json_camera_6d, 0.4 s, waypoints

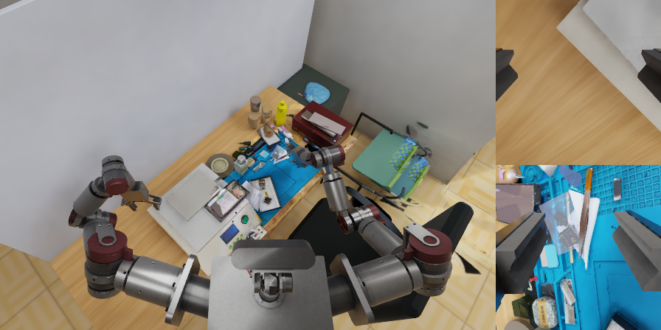R 209 -50 1380, -10 -9 99, 52 85 13, 48. L -416 182 1188, 1 53 85, 100 -3 1, 82. Camera 1263, -1 -52 -86
{"right": {"position": [0.209, -0.050, 1.380], "rotation": [0.851, -0.524, 0.042, 0.515, 0.847, 0.132], "gripper": 0.048}, "left": {"position": [-0.416, 0.182, 1.188], "rotation": [-0.031, -0.846, 0.533, 0.999, -0.032, 0.008], "gripper": 0.082}}

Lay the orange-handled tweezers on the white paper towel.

{"right": {"position": [0.212, -0.046, 1.373], "rotation": [0.851, -0.524, 0.042, 0.515, 0.847, 0.132], "gripper": 0.050}, "left": {"position": [-0.416, 0.182, 1.188], "rotation": [-0.031, -0.846, 0.533, 0.999, -0.032, 0.007], "gripper": 0.082}}
